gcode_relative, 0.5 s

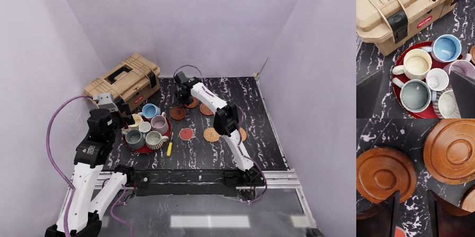R 446 3 67, 35 17 -92, 43 -91 -1, 39. L 235 304 287, 92 15 -36, 18 -98 5, 92. Camera -126 23 852, 51 2 -86, 0 -100 -3

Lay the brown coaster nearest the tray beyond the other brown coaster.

T1 G91 G1 X-0.8 Y1.9 Z-5.3 A0.1 B-0.1 C0.0 S38.6
